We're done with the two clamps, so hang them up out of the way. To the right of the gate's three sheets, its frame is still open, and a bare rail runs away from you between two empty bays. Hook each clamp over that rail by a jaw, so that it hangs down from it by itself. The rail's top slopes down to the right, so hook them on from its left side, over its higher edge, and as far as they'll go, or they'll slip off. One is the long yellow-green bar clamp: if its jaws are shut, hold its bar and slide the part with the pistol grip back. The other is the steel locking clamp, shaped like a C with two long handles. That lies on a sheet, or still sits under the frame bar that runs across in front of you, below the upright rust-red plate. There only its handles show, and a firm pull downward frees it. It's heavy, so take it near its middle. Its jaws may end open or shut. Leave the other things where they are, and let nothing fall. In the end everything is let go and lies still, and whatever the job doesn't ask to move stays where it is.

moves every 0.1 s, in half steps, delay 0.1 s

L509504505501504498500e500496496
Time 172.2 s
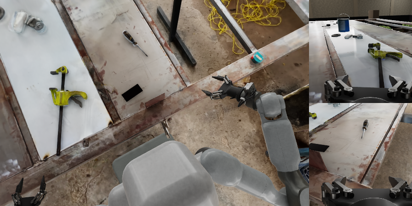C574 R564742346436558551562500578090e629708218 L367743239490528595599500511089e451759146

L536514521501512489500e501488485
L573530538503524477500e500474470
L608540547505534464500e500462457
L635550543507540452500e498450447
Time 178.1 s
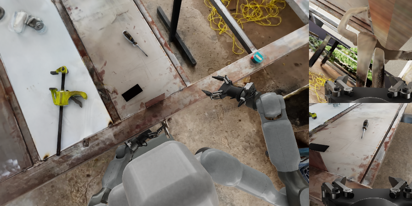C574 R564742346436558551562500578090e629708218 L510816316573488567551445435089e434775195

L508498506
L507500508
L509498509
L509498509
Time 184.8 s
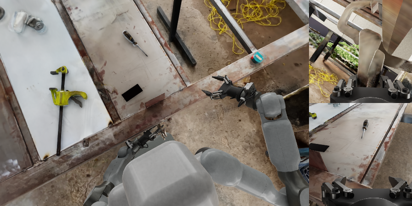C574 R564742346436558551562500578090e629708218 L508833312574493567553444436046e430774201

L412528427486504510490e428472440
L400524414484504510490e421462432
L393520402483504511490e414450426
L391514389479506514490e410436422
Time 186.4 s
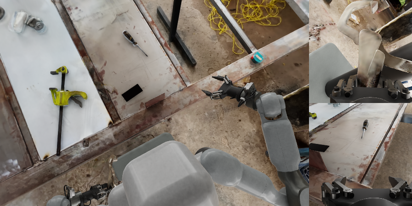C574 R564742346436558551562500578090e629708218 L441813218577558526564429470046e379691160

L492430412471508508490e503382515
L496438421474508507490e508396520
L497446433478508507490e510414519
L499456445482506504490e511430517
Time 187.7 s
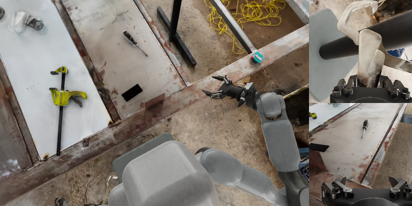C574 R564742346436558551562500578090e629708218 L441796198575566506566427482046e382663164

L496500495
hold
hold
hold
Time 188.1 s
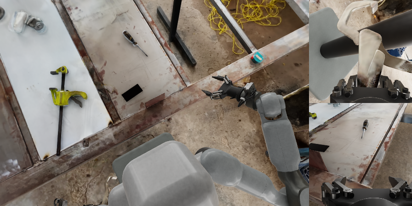C574 R564742346436558551562500578090e629708218 L441796197574567506566427482046e382662163

L493494517509506500490e502500496
L478472560532522503490e507498486
L453444613559544508490e517496471
L430416635576566515490e523498460
L411402623579580525490e527502453
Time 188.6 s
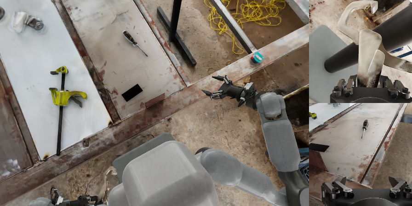C574 R564742346436558551562500578090e629708218 L433786213574567506556444440046e385662159

L394400596571584537490e528506451
L385408569556576545490e526510455
L393422550539560543490e520512465
L428448535523536530490e511510479
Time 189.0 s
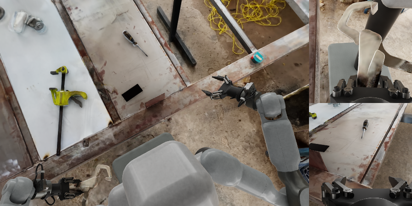C574 R564742346436558551562500578090e629708218 L414770225557582499524482405046e389663152

L468476522511512513490e505504491
L494492512505502503490
L500498509
L497498510504500502460
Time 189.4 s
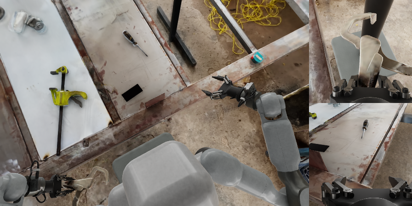C574 R564742346436558551562500578090e629708218 L407765228549587498514490402033e390664150

L497498510504498500468
L497496510503498499471
L498496508502498501471
L498498508502500501471
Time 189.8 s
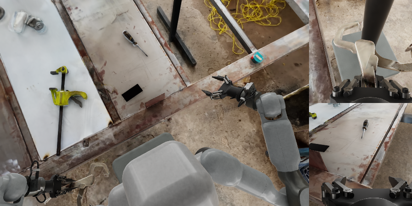C574 R564742346436558551562500578090e629708218 L407765228549587499514490402029e390664149

L500500504
hold
hold
L494500515505502503490e498508499
L482502552520510510490e489534499
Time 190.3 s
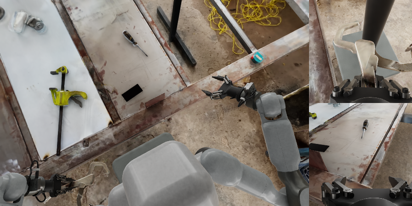C574 R564742346436558551562500578090e629708218 L407765229548588499514492401029e389667150

L468496605537520519490e476568503
L461476658553526528490e465596516
L456444701565530536490e457612534
L461402730574532541490e453618556
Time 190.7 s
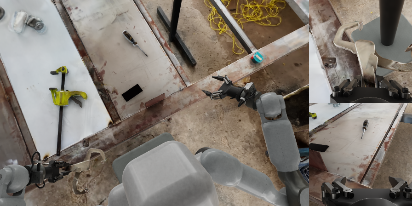C574 R564742346436558551562500578090e629708218 L399761258532592522494526403029e383682154

L472358740582532543490e455612578
L487320728582528543490e458592593
L504300696576524540490e465572601
L519300659567520535490e472550601
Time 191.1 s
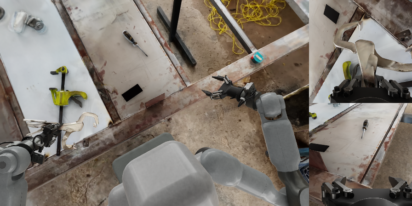C574 R564742346436558551562500578090e629708218 L395730303515575565462564434029e375701169

L521328610551514527490e480530582
L517386563533508515490e488514553
L507446526515504506490e496506521
L498482508
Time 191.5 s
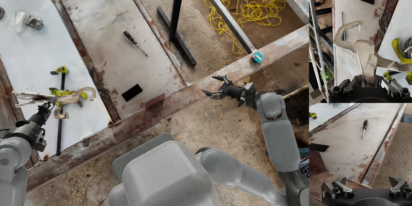C574 R564742346436558551562500578090e629708218 L399707317512560580449572453029e372707182

L497488505
L498488504
L498488504
L498490504
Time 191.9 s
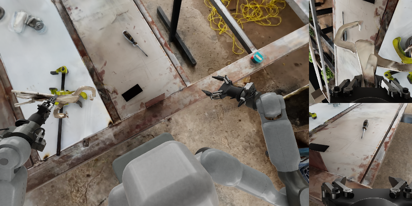C574 R564742346436558551562500578090e629708218 L398707317512559580449572454029e372707182

L499494502
hold
hold
hold
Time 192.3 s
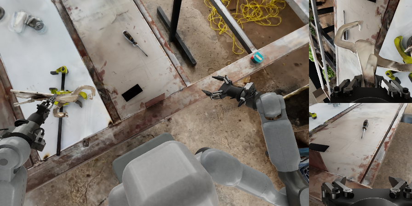C574 R564742346436558551562500578090e629708218 L398706318511559580449573454029e372707182

hold
R499502506502498496500e502500505
R493506521511494488500e507498517
R482510543524490476500e516494535
R462508559533482467500e520492553
R438498567543472461500e525488574
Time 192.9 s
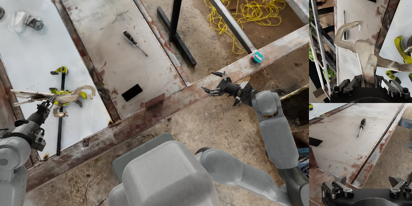C574 R563744355442559556556478580090e631707224 L398706318511558580449573454029e372707182

R410480573554464461500e525486585
R376462561561458464500e523482595
R342448539564450468500e519480602
R312438506566442473500e513480608
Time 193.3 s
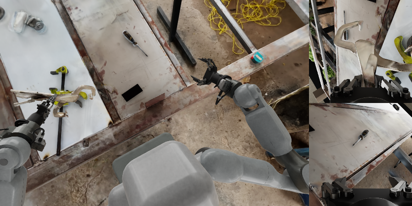C574 R541736369441547565522432570090e635704241 L398706318511558580449573454029e372707182

R296432468567436481500e507480607
R295436430561434487500e500480604
R309448398553434494500e495482597
R335458380544438498500e491482586
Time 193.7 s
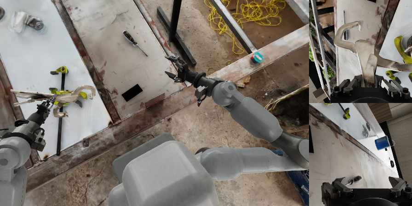C574 R502721358418526550490406533090e636700260 L398706318511558580449573454029e372707182

R370472381532448499500e490486571
R407484397522460500500e490488554
R447492434513474500500e494494533
R478500473504490500500e497498514
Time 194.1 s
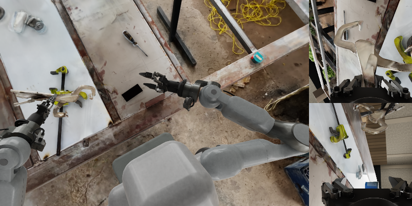C574 R483717338406519528483402511090e635698271 L398706318511558580449573454029e372707182

R494500495
hold
hold
hold
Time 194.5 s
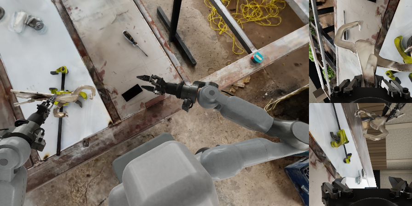C574 R482717337406519528484402511090e634698273 L398706318511558580449573454029e372707182

hold
R498496504503498499500e499500506
R492486516511496501500e495496522
R480474535521494502500e488492545
R465462545530488502500e478488568
R453450548538482504500e468482587
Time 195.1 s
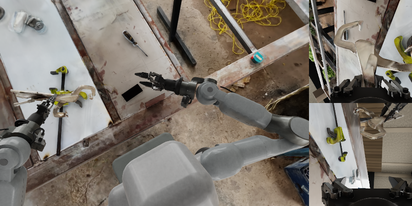C574 R478712343404514525485401496090e631696281 L398706318511558580449573454029e372707182

R438440546547478504500e456476601
R422438536552472504500e442468612
R408440520555466504500e426462620
R401446505556460500500e411454618
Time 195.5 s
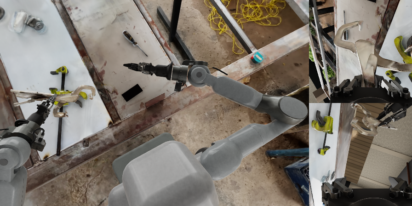C574 R465699350400503510493409459090e621691300 L398706318511558580449573454029e372707182

R393448485558454496500e397444615
R390458472557452494500e383438608
R390474461557450491500e371434595
R396488453552450487500e363432582
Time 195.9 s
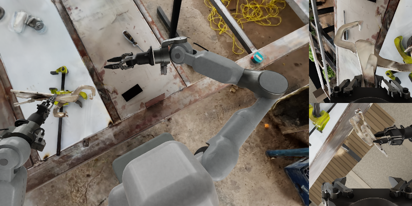C574 R445692344403509477511434426090e600680320 L398706318511558580449573454029e372707182

R402500449548452482500e358432564
R413506450544454480500e358432548
R422510455541458478500e362436532
R431510459537464476500e371440518
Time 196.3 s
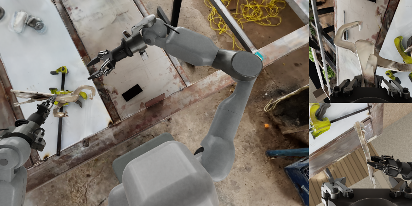C574 R430694334418533454530457415090e575668330 L398706318511558580449573454029e372707182

R442508465532470478500e382448506
R450504470525476482500e400456497
R460504477520482483500e418466493
R471502483515488488500e438474493
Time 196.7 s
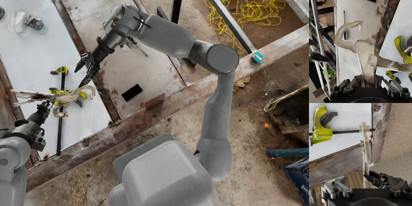C574 R421696329433554448540467414090e555659332 L398706318511558580449573454029e372707182

R480498490508494493500e464484495
R493498496e486494497
hold
hold
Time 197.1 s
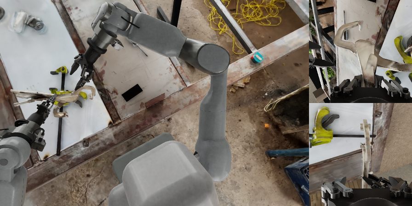C574 R419696327436557448542469414090e549656331 L398706318511558580449573454029e372707182

hold
hold
R493506496500500500482
R485514490500502500482
R488514489500500500487
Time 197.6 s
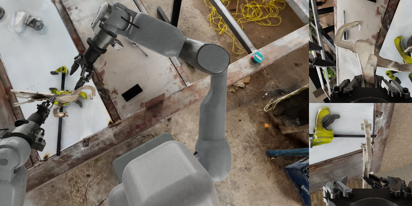C574 R417697327436558450541470414075e549656331 L398706318511558580449573454029e372707182

R488514485498498499487e488478489
R483516485500500500489e484472487
R482524486504502497493
R482520482
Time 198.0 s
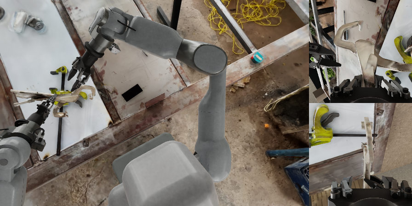C574 R414700324436558450541470414063e546654330 L398706318511558580449573454029e372707182

R482516482
R482518482498500499490e482482491
R482518482498500499490e481478488
R486520488502500496493
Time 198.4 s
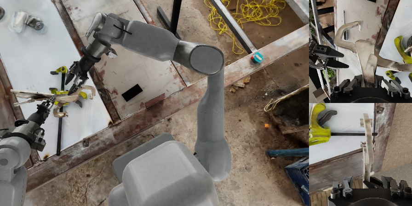C574 R411703322436558449540469414055e544652329 L398706318511558580449573454029e372707182

R485514485
R486512488
R489514487
R491510491e489484490
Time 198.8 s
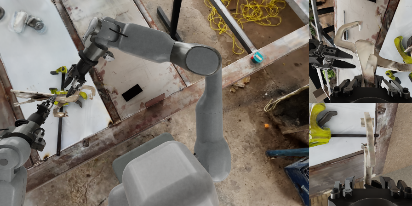C574 R409705320436559450540469414054e542651328 L398706318511558580449573454029e372707182

R492508489e488482489
R493510492
R491508491
R491508491
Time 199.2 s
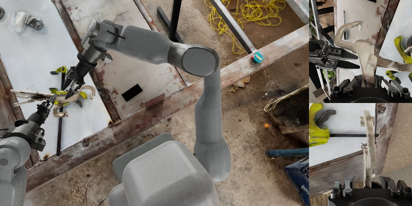C574 R407707318436558450540469414054e540649327 L398706318511558580449573454029e372707182

R493508492
R493508492
R491508491e492492494
R491508491e490490493
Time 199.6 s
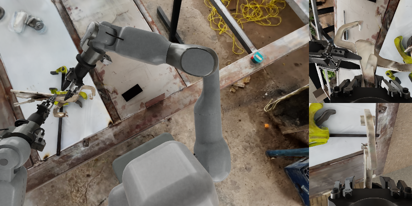C574 R406708317436558449540469414054e538649327 L398706318511558580449573454029e372707182

R494510495
R494506495
R494504495
R492506494
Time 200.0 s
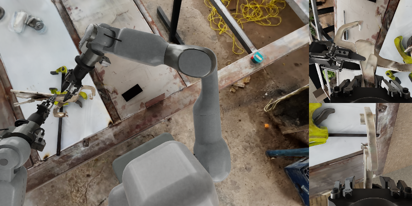C574 R405709317436558450540469414054e537649326 L398706318511558580449573454029e372707182

R493508492
R493508492
R495504493
R497502494499500502460
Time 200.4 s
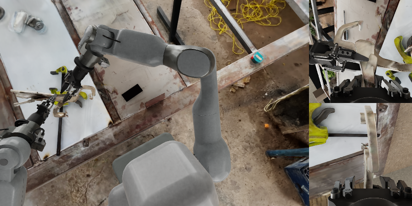C574 R404710316436559450540469414054e536649326 L398706318511558580449573454029e372707182

R497502496499500502460
R499502497498500499460
R498500499500500500476
R498500499500500500484
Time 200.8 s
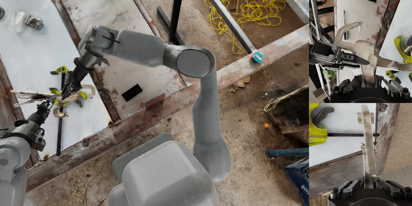C574 R403710315436558450540469414017e536649326 L398706318511558580449573454029e372707182

R498500499500500500484
R498500499500500500484
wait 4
L500500500500500500528
L500500500500500500528
L500500500500500500524
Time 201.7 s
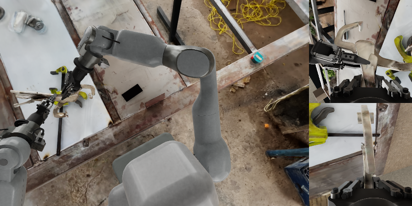C574 R403711315437559450540469413017e536649326 L398705318511558581449573455039e372707182

R501490498 L501508498498500499508
R498488499 L501510498
R498488499 L498510499
R500490500 L498506499
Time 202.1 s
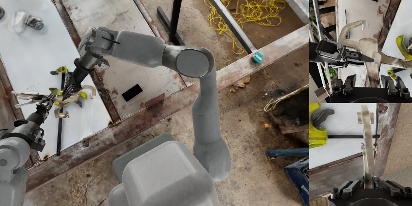C574 R403712315437559450540469414017e536649326 L398705318512558581449573455055e372707182

R500492500
R500496500
hold
hold
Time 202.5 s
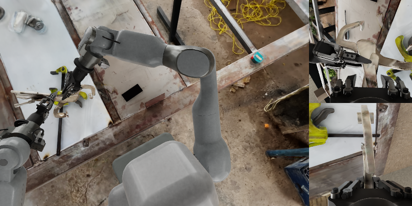C574 R403711315436559450540469414017e536649326 L398705318511558581449573455055e373705179

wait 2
L493486478e504490479
L484452431e513468432
L479420397e525446400
L489426413e525452418
L498466461e512478464
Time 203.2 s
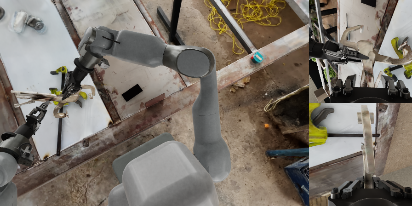C574 R403711315436559450540469414017e536649326 L395694302512558581450574455055e375700169

L502494492
hold
hold
hold
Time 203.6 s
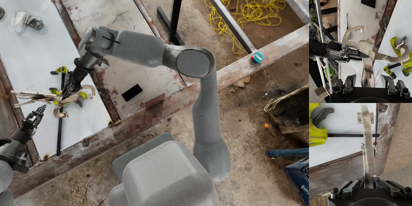C574 R403711315436559450540469414017e538649326 L396693301511558581449573455055e376698165

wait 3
R510504532504506497490e511498501
R546518619515520492490e540492501
R609534737531540484490e579486500
R588522690523534490490e565490500
R643518737528544485490e585490497
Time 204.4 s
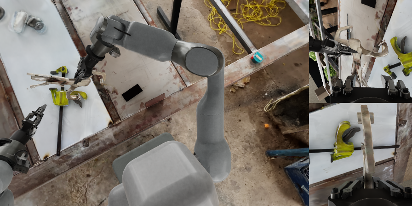C574 R418715347433569472520480404017e547647326 L396693301512558581449573455055e376698166

R743530800535558471490e615490488
R702526752529550479490e592496492
R761518749527556478490e605504485
R663510623513530484490e563500488
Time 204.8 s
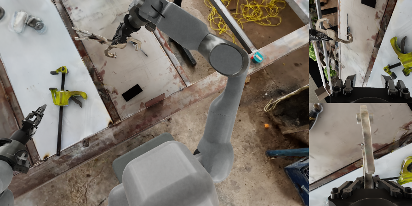C574 R456720390441581504490497401017e565647324 L396693301512558581449573455055e376698166

R797528700521556473490e597510478
R698518614511534483490e565508484
R810534646514552473490e592520476
R695522577507532483490e558512483
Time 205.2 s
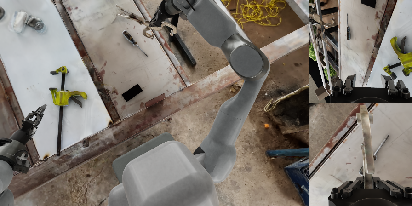C574 R503725418459587526462510408017e580649321 L396693301512558581449573455055e376698166

R793540592511548474490e579522474
R819554558506548471490e586528468
R745542544505538478490e561524478
R683538516501528485490e545524483
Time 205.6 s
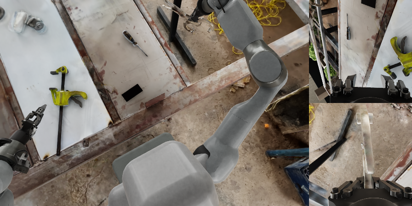C574 R560735433485591540438523425017e593653316 L396693301512558581449573455055e376698166

R611520499498516490490e527514487
R593512508501514489490e517508493
R534504504501504494490
R504494505
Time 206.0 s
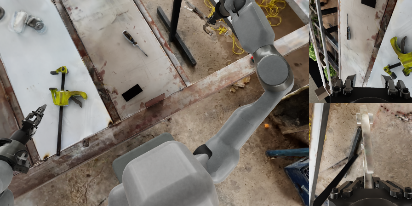C574 R572738432490591539434524428017e598656314 L396693301512558581449573455055e376698166

R509496505
R511498506
R511496506
R507496504
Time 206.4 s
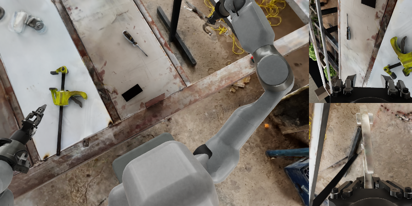C574 R572738432491591540435525428017e598655314 L396693301512558581449573455055e376698166

R505498503
R504500502
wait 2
R509524496498498490490e490500506
R532582483490490463490e462498525
